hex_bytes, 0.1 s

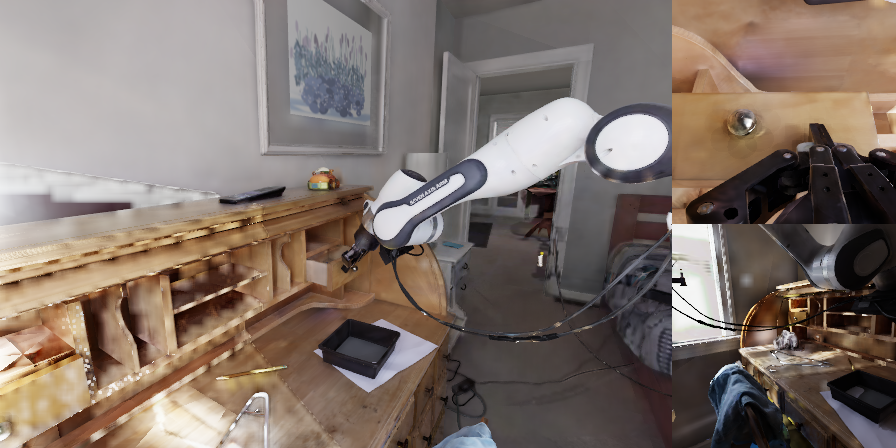R 26 326 904, -45 80 39, -60 4 -80, 0. Camera 537, 0 21 98, 100 1 0

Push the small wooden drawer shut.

7A480D8457FC7F8808FFF
